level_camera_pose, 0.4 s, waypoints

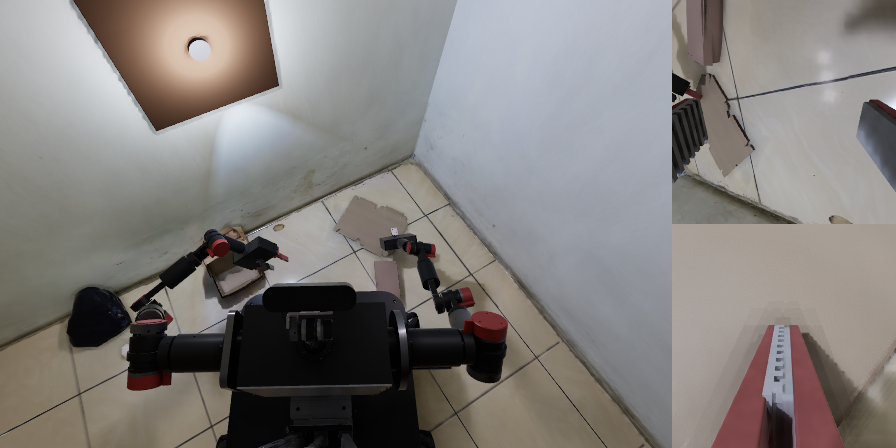R 252 1464 719, -10 83 55, 98 0 18, 0. L -224 1259 514, 62 79 1, -77 60 -22, 70. Camera 1490, 0 88 48, 100 0 0
R563866430490583555598500518000 L444815378562579501423560478070

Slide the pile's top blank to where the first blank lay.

R563867430490583554598500518000
